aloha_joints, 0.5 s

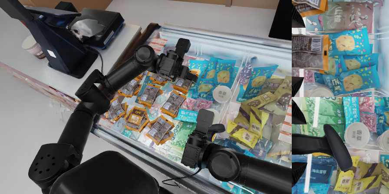R joints -85 -43 100 -138 -144 -2 -83, 333 -56 25, 34 3 -94, 10 -99 0, 70. L joints -74 30 -64 -71 135 56 76, 589 146 32, 34 -1 -94, -2 -100 0, 89. Camera 145 -164 820, 30 47 -83, 48 -82 -30
[-1.298, 0.527, -1.113, -1.231, 2.348, 0.971, 1.321, 0.94, -1.480, -0.743, 1.740, -2.401, -2.510, -0.032, -1.456, 0.74]

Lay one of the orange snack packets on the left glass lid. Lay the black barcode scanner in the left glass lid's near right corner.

[-1.298, 0.528, -1.116, -1.230, 2.349, 0.971, 1.321, 0.62, -1.502, -0.740, 1.767, -2.402, -2.513, -0.046, -1.443, 0.23]
